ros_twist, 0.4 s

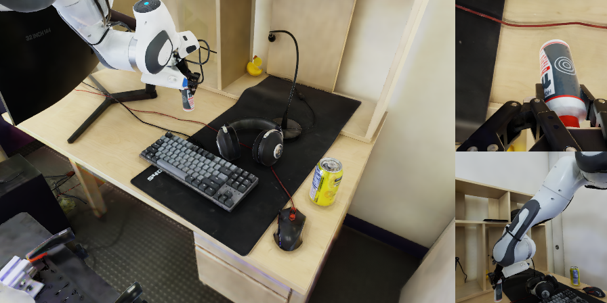R 755 198 119, 42 10 -90, -23 97 0, 41. Camera 76 -456 624, 62 44 -64, 58 -82 -1

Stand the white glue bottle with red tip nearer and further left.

twist: {linear: {x: -0.001, y: 0.000, z: 0.001}, angular: {x: 0.00, y: 0.00, z: 0.00}}
gripper: {position: 0.035}
